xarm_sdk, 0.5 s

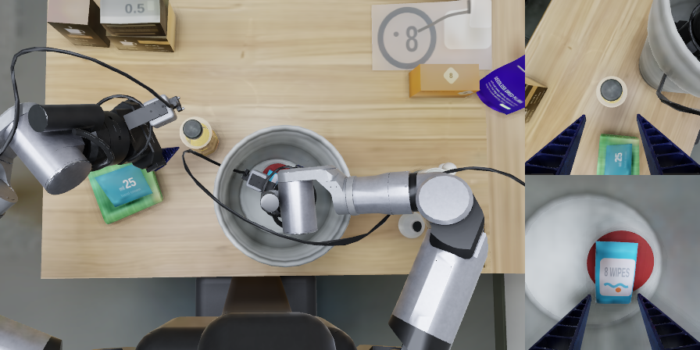R 298 -102 44, 10 4 -99, 92 -38 7, 61. L 406 154 293, 21 -46 -86, -91 -42 0, 67. Camera 278 -12 1111, 5 -2 -100, -1 -100 2
right.set_servo_cartesian([298.2, -102.3, 44.1, 175.8, -4.1, 68.2])
right.set_gripper_position(502)
left.set_servo_cartesian([406.5, 154.3, 293.3, 179.9, -30.7, -65.1])
left.set_gripper_position(548)

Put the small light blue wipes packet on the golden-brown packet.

right.set_servo_cartesian([297.7, -102.4, 32.0, 175.8, -4.1, 68.2])
right.set_gripper_position(490)
left.set_servo_cartesian([406.4, 154.3, 293.3, 179.9, -30.7, -65.1])
left.set_gripper_position(541)
